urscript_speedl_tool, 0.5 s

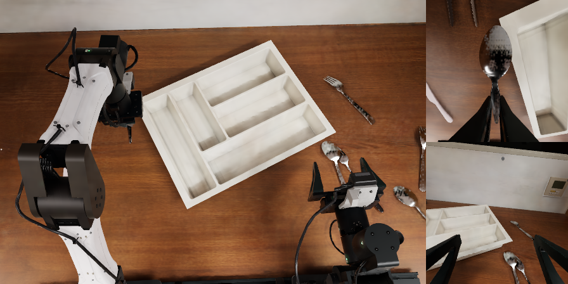R 266 698 224, -7 8 99, 99 -10 8, 94. L -205 787 364, 1 100 -3, 99 -1 12, 11. Camera 894, 0 93 37, 100 0 0

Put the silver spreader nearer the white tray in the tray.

speedl(in_tool([0.000, 0.000, 0.000, 0.00, 0.00, 0.00]), a=5) # right
rq_move(0) # right
speedl(in_tool([-0.097, 0.101, -0.001, 0.01, -0.04, -0.24]), a=5) # left
rq_move(255) # left
